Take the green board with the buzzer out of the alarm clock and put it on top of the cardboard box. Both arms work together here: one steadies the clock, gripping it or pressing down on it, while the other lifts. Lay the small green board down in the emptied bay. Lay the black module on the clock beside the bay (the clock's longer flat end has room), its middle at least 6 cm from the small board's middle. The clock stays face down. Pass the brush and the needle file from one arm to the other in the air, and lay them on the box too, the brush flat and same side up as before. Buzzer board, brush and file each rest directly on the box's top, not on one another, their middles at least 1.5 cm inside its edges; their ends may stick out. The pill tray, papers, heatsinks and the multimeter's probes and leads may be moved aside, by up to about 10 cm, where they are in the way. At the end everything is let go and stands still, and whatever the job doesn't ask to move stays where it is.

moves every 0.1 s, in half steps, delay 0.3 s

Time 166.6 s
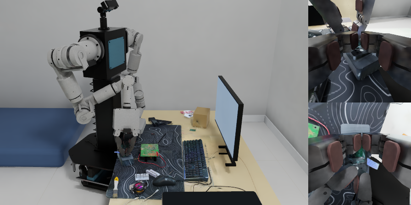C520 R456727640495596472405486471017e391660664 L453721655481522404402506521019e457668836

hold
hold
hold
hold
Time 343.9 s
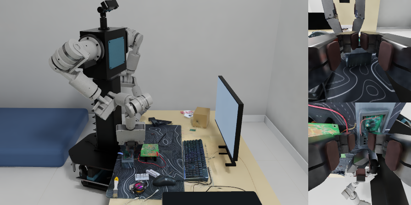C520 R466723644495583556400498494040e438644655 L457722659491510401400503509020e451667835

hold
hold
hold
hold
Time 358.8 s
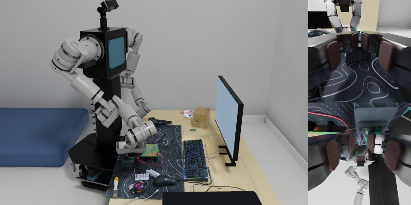C520 R466724638492562578400497493040e449641626 L457726658491508401401503510020e449668831

hold
hold
hold
R500500500504500499500
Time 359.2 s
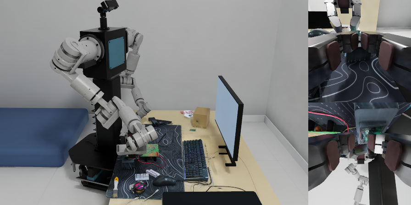C520 R466724637492559581400496492040e450640622 L457726658491508401401503510020e449668831

R500500500508500499500
R501500497509500501500
R501498496509502501500
R501498496508502499500e508488468
R501500497509500501500e510484467
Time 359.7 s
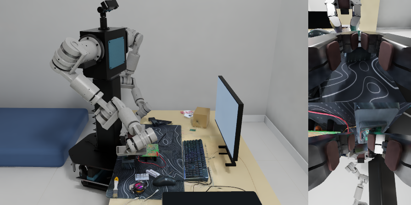C520 R467724637492556583400497492040e449640619 L457726658491508401401503510020e449668831

R504498501509500501500
R501498497508500499500
hold
hold
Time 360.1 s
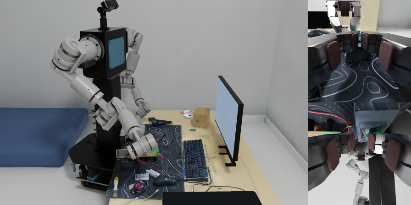C520 R467724637492551586400496493040e450638613 L457726658491508401401503510020e449668831

hold
hold
L501496502
L501490502
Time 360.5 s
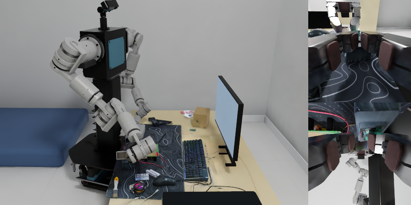C520 R467724637492548587400497493040e449638609 L457726658491508401401503510020e449668831

L501486502
L499486503
L498480501
L500476500
L500480489500498500500
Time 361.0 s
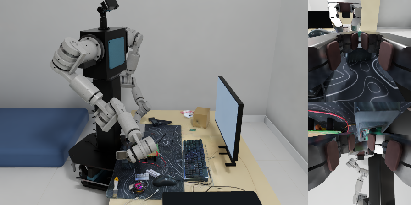C520 R467724637492548587400497493040e449638609 L458725659491509401400503509020e450668833

L500488477499494498500
L500492470497492499500
L501496468497492499500
L503500467498492501500
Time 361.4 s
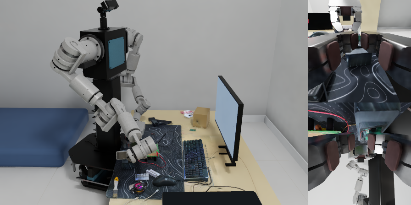C520 R467724637492548587400497493040e449638609 L458721658492509401400503508020e450668834

L501500468496492501500
L502500470497494499500
L503500473497494499500
L501498485e479498478
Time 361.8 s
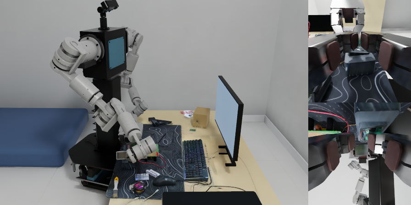C520 R467724637492548587400497493040e449638609 L458720651498508400400504502020e443668828

L501500496
hold
hold
hold
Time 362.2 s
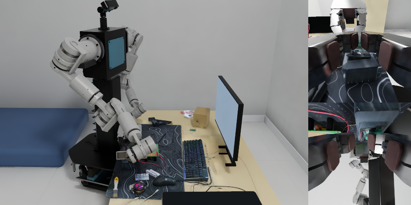C520 R467724637492548587400497493040e449638609 L458721647501506400400505499020e438667822

L502504493
L501506485
L502506482
L502506482
L504504486
